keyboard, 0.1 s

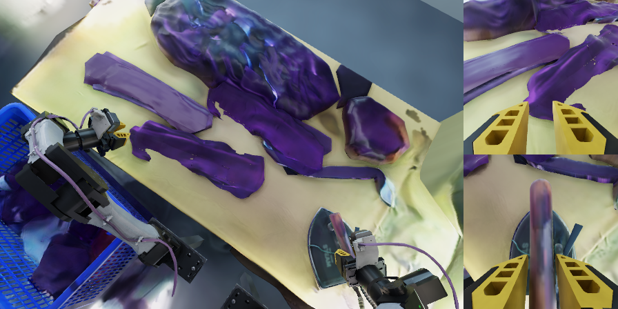R 311 787 -53, -13 84 53, 97 1 22, 30. L -327 806 295, 70 57 43, 53 -1 -85, 26. Camera 888, 0 96 26, 100 0 0

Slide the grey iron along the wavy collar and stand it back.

R> r1 w1 x30
